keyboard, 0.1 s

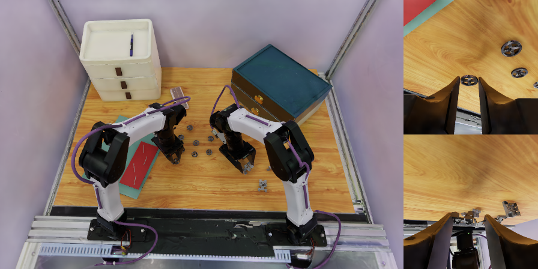R 155 913 398, 24 96 -17, 81 -10 58, 45. L -115 917 433, -3 100 -3, 77 4 63, 24. Camera 957, -1 86 51, 100 1 0

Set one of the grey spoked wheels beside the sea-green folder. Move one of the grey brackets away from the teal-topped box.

R> a1 f3 s1 x7 L> a1 f5 s1 e1 x7
